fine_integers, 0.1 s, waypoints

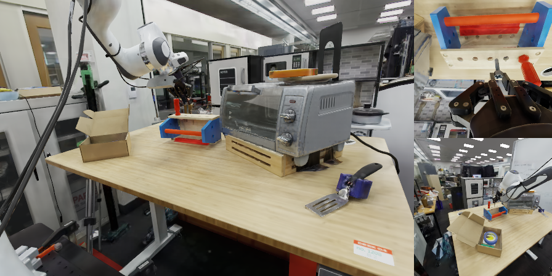R 777 155 186, 53 -4 -85, 5 100 -1, 18. Camera -18 -437 299, 81 51 -28, 51 -85 -7
77704,15546,18591,657,25833,-383,1841

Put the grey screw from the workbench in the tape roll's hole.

72767,19112,19796,-394,26875,-323,0
